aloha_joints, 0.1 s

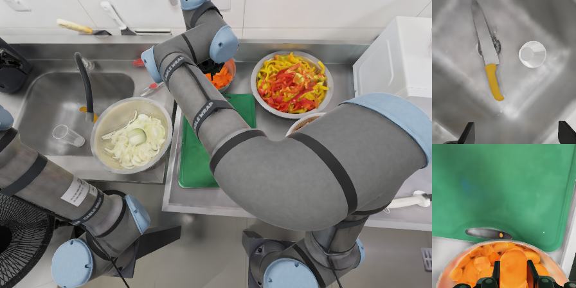R joints -56 -119 -79 -73 90 -159, 637 -14 371, 0 -1 -100, -21 98 -1, 30. L joints -42 -121 -69 -80 90 -175, 573 712 408, 0 0 -100, -67 74 0, 88. Camera 152 -118 1020, 32 7 -94, 8 -100 -5
[-0.739, -2.113, -1.210, -1.388, 1.568, -3.046, 1.00, -0.980, -2.074, -1.373, -1.269, 1.567, -2.770, 0.35]

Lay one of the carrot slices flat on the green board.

[-0.739, -2.113, -1.210, -1.388, 1.568, -3.046, 1.00, -0.970, -1.991, -1.448, -1.276, 1.568, -2.748, 0.00]
